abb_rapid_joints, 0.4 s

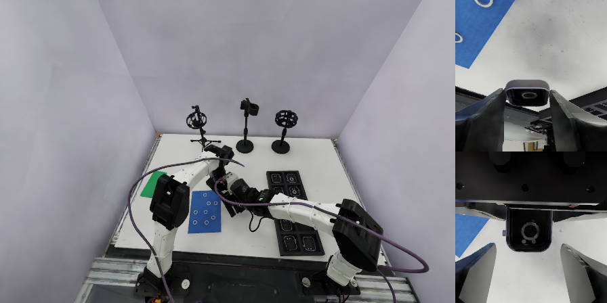R joints 52 100 66 -15 8 10, 280 35 86, 52 44 -74, 64 -76 -1, 63. L joints -30 124 106 -76 8 -69, 313 62 85, -11 -8 -99, 62 -78 -1, 43. Camera -77 43 832, 66 2 -75, 0 -100 -3
T_ROB_R: MoveAbsJ [52.3,99.9,65.8,-14.6,8.3,9.9], vmax, fine, tool0;
T_ROB_R: g_MoveTo 63.2;
T_ROB_L: MoveAbsJ [-30.2,123.7,106.3,-76.2,8.0,-68.5], vmax, fine, tool0;
T_ROB_L: g_MoveTo 43.3;

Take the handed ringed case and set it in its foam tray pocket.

T_ROB_R: MoveAbsJ [52.4,100.3,67.2,-14.8,9.5,10.3], vmax, fine, tool0;
T_ROB_R: g_MoveTo 64.1;
T_ROB_L: MoveAbsJ [-30.5,123.3,105.0,-75.6,8.8,-69.4], vmax, fine, tool0;
T_ROB_L: g_MoveTo 0.5;
